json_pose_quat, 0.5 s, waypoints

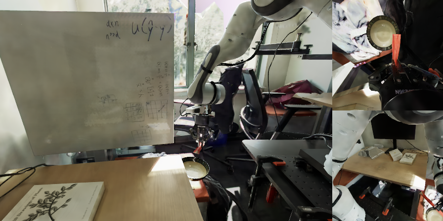R 360 -373 -8, 5 27 -96, -94 33 5, 14. Camera 528 379 455, 2 -94 -33, -100 -2 -1
{"arm": {"position": [0.360, -0.373, -0.008], "rotation": [0.100, -0.572, 0.808, 0.099], "gripper": 0.014}}

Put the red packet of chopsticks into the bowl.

{"arm": {"position": [0.384, -0.396, -0.137], "rotation": [0.126, -0.661, 0.730, 0.119], "gripper": 0.000}}
